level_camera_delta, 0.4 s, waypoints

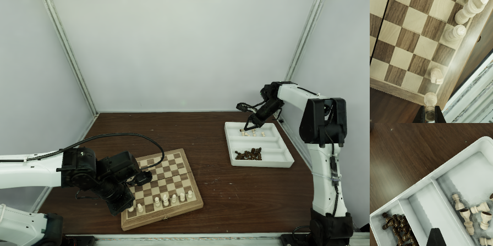R 293 554 640, -53 85 3, 53 30 79, 0. L -186 560 277, 20 97 14, 62 -2 -79, 12. Camera 656, 0 63 78, 100 1 0

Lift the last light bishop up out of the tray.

R537516517527453491500 L496500500500500502488
